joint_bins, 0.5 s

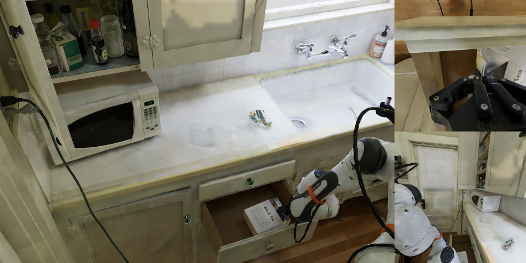R joints -66 71 15 -106 -24 182 -4, 417 -383 -268, 26 3 -96, 54 82 17, 4. Camera 158 572 1075, 46 -58 -68, -78 -62 0

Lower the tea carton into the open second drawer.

128 129 128 129 128 128 128 0
